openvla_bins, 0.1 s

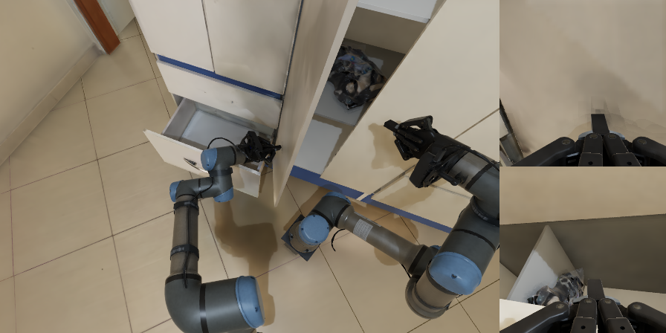R 365 -108 636, -48 -59 65, -11 -70 -71, 1. L 115 -76 1005, 86 -17 48, 38 84 -38, 0. Camera 1301, 0 -41 -91

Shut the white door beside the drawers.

128 128 128 128 128 128 0 133 127 129 128 128 128 0
